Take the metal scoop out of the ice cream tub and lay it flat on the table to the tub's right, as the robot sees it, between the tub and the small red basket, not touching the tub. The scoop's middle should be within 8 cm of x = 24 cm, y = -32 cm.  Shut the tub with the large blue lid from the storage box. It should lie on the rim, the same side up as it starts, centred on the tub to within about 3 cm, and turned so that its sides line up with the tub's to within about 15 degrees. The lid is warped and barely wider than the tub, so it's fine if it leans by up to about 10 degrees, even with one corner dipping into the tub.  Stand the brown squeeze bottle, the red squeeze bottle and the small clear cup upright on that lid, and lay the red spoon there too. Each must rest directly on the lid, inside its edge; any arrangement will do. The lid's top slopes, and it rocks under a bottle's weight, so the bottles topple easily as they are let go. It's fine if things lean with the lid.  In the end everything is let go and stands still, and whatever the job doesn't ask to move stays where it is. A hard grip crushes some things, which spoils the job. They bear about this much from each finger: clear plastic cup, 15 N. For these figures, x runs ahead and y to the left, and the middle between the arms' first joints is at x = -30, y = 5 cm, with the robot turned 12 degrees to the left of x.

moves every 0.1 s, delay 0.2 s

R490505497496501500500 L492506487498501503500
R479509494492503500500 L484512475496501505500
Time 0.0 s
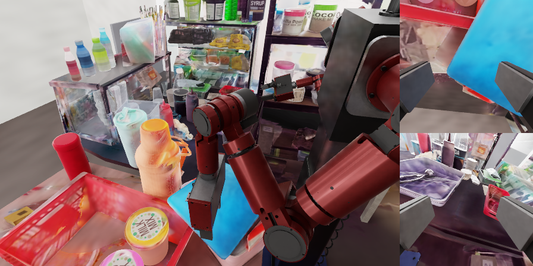C534 R581637539411538524514472595078e709603503 L507628333505600499525499597078e542606310

R474508492491503500496 L480517461494502506491
R472508491491502499495e477523527 L476520454493503508491
R472508490491502498495e474523529 L476522450490504510491
R472506489492502498500 L478523448488507511493
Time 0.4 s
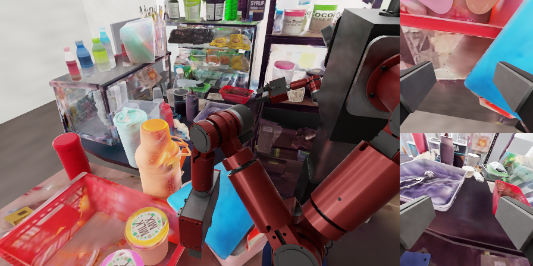C534 R573642536413543524518483597075e702610507 L499633322496600494528507596072e545607300

R474505488492502497500 L481524448485509512490
R476505488492502495500 L483524448483510513491
R478502489493502494495e464518515 L489523451481511516489
R479500488494501495495e464515515 L495523452478511518490
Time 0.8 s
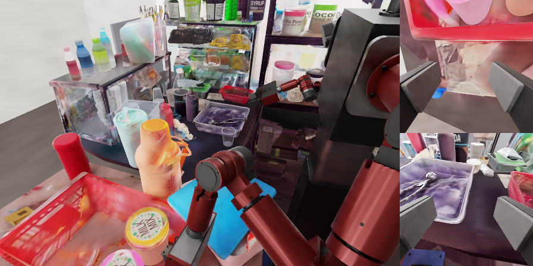C534 R564646532416550521521494598072e691619515 L490642303478595479534528590061e553608284

R482500488495500494500 L504519467480512515491
R483499488494500493500 L511515481483512513493
R484497487495500493495 L516512490484512513492e542506485
R485497486496499493495 L520509496484512513493e541506489
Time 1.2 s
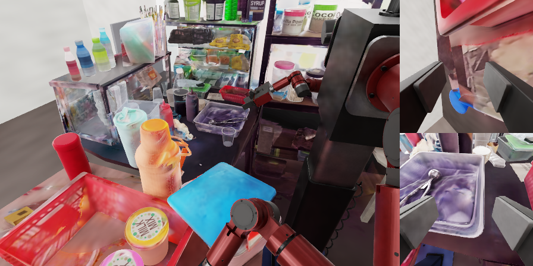C534 R555648526424563517523502597068e674626519 L486650284446573458536565567047e572609268

R487497485495499492500 L527508504487511513492
R489497485496500491500e458504503 L531506510490511513493
R489497484496500491500e457501502 L536504516491512513491
R490497484496500490500 L538500520492512513493
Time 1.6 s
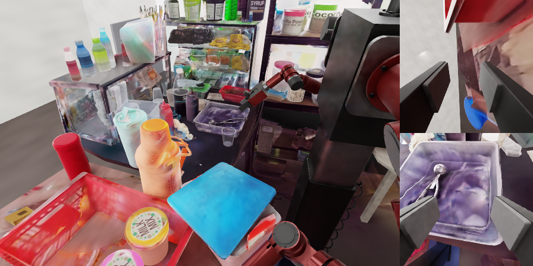C534 R551649520434574512523506597064e657629518 L494651284424548456528585544037e589611263

R491497482496501488500 L542499525493514510495
R490496480495501488500 L545497528492516508500
R492496480496501487500 L546496531493516507500
R494497481497502486500 L545494534494516507500
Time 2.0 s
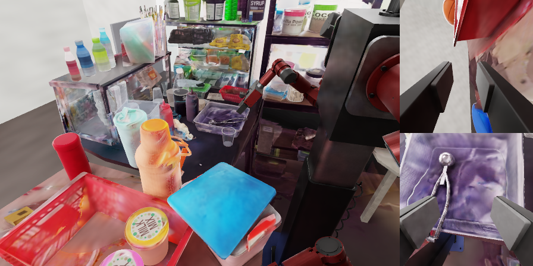C534 R548649513449586507526507596064e638629516 L510649295409526469517594528028e603609260

R494496481498503486500 L544493535494514505500e507497497
R495495481499503486500 L542493536495513503500e504500499
R497495482499502487500 L539490539496514503500
R497494483500502487500 L539491539496513502500
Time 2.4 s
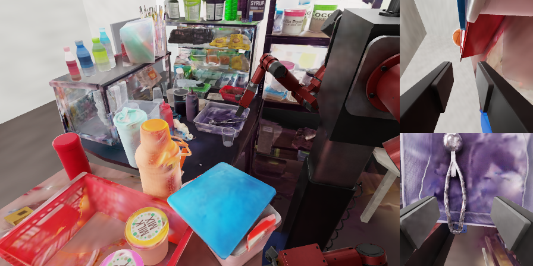C534 R547649505470595506531504595064e621624509 L529645310402514489512598515028e610607259

R498496491500501493500 L538490540496511501500
R497497497 L536489542496509501500
L532488544498508500500
L529486546499509499500e532505518
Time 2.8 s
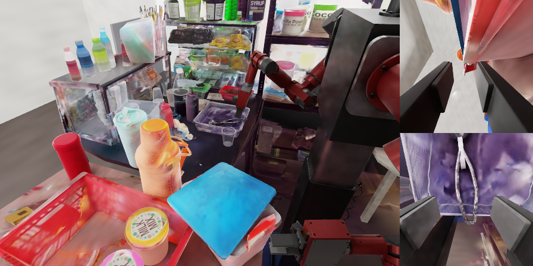C534 R546647499484599506533500594064e610618504 L546640329401511507511599506028e616609262

L525485547501508499500e536504521
L523484547502506498500
L517486539502505498500
L511489529502504499500
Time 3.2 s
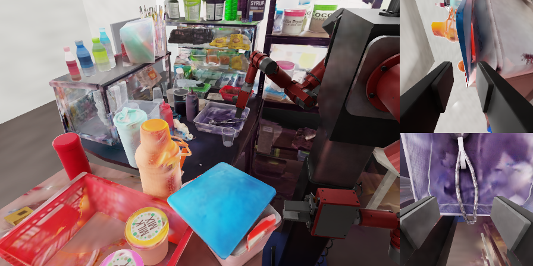C534 R546647499484599506533500594064e610618504 L556635347402511519512599504028e627611269

L505495515e517497510
L501499503e514495503
hold
hold
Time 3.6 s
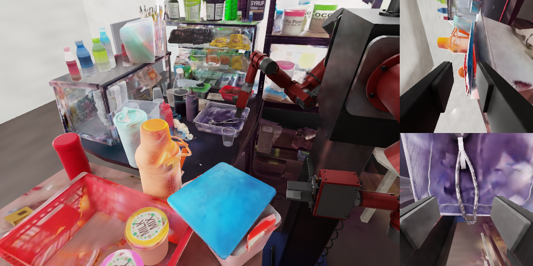C534 R546647499484599506533500594064e610618504 L562630360404512526514599505028e634613276

hold
R499510501498500493493 L492502502
R498520502495500485493 L484504504
R497519502495500487500 L482503504e504501506
R498517502497500490500 L483502504e507500506
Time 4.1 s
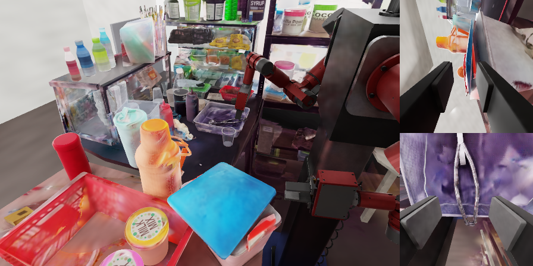C534 R546651499492600503533500594059e608617505 L560631361404513525515599506028e635613277

R500513501498500494500 L487502501
R499508501499500497500 L489501502
R500506501 L493501502
R500504500 L496500501e506497502
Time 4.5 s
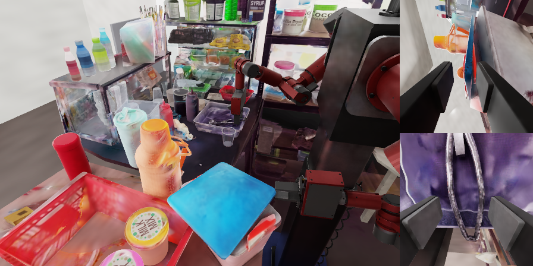C534 R546657500505600499533500595057e604614506 L553632362404512525514599506028e635614279

R501502500 L498500500e509496502
R501501501 L498500499
R500501500500500499460 L499500500500501500473
R500501500500500499460 L500500500500501500473
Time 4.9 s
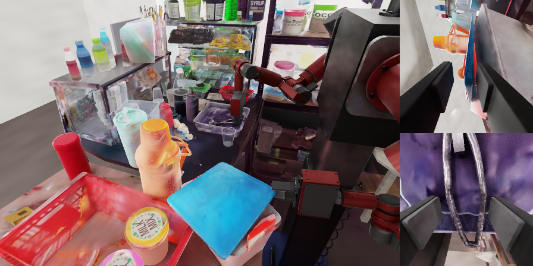C534 R546659500506600498533500595057e603614506 L551632362404512525514599505028e637614280

R500500500500500500460 L500500500500500500490
R500500500500500500460 L500500500500500500494
R500500500500500500460 L500500500500500500494
L500500500500500500494
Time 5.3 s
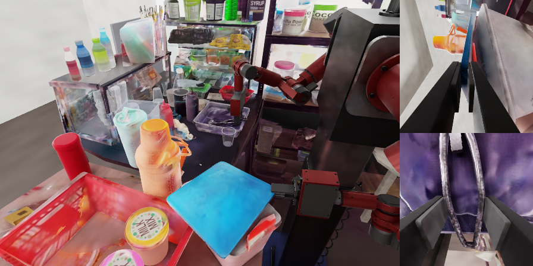C534 R546659500507600498532499595043e603614506 L551632362404512526514599505007e637614280

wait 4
R500484500500503502490 L509491499499500502494
R499469500501507504490 L518482498499500503494
R499465515502509507490 L521486504500505503494
R500465530503510508490 L520490511500509503494
R502481547502510506490 L517495518501513503494e494495487
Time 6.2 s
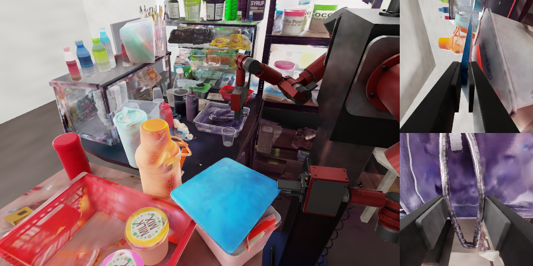C534 R546651501503600499539500592043e603613507 L556627362404509527511599505007e638612279

R503496558502508505490 L516499523501516503494e488497486
R505501563502508505490 L515500524500516503494
R505501563502508505490 L514499524501517503494
R505507562503509505490 L513500525501517503494
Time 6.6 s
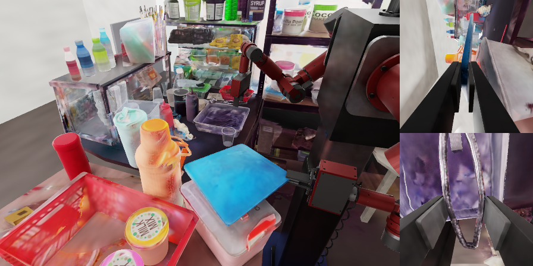C534 R547644519495600502550501587043e603614515 L563625370410505544507600504007e635611274

R505512559502509505490 L512500526500516504494e479505494
R506527540501505502490 L510500527501516504494e479506497
R505540522 L508502527501516503494
R505539510 L504502532501514503494
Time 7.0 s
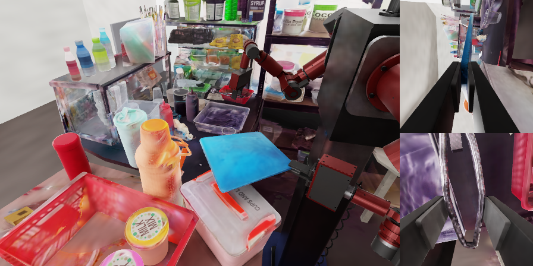C534 R548648546486599506560503580043e610617529 L570625383426500568503600504007e624613270

R504533504 L503503538501513502494
R503518501 L497504547501513501494
R502505500 L493506555501512501494
L489505557502511501494e478524542
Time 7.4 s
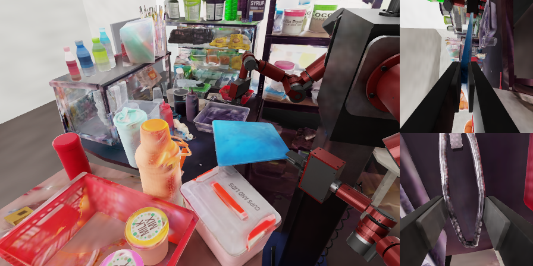C534 R549662551486599507561503579043e617621530 L572628399444498583501600504007e613620275

L487505557502511501494
L488503544501509501494
L491500532501507501494
L496500516501503501494
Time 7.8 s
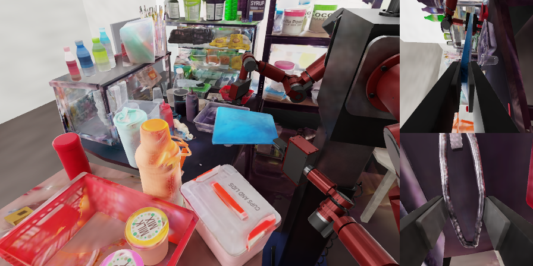C534 R549663551487599507561503579043e618621530 L568631422459496591502600505007e603629290

L498499504e503501504
Le506500501
hold
hold
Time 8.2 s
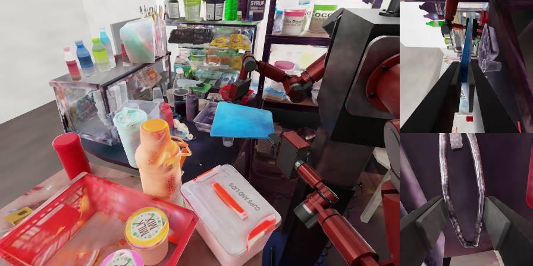C534 R549663551487599507561503579043e618621530 L567632428463495593501600506007e597630296

hold
hold
hold
R501507500 L498501508
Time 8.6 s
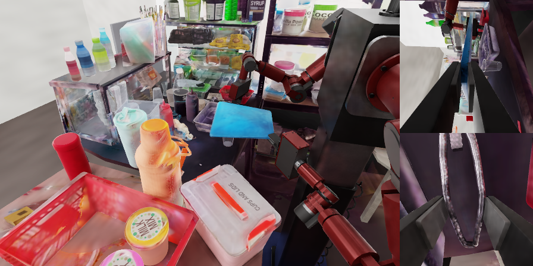C534 R549663551487599507561503579043e618621530 L566631428463495593501600506007e597631296

R501513500 L496503516499500500494
R501513500 L495502519
R501510500 L495502519499501500494
R501506500500500500518 L494502519
R500504500500500500518 L494502519
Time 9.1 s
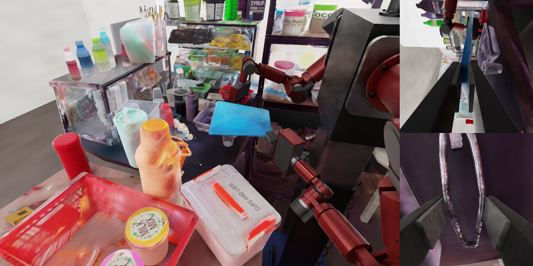C534 R549668551486599507561503579043e619622530 L565633434464496593501600504007e597632302

R500500500500500500513 L495503520499500499494
R501496500 L495502520
R499483498 L494501519500501500494
R497470497 L494502519
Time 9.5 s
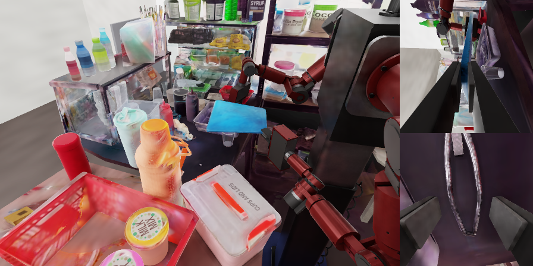C534 R549669551486599507561503579061e619622530 L563635443464498593502600503007e596633310

R494456495 L494502520499500500494
R493445493 L495502520e498499520
R491452489500499501500 L495502519499501500494
R491461485501497502500 L495503520
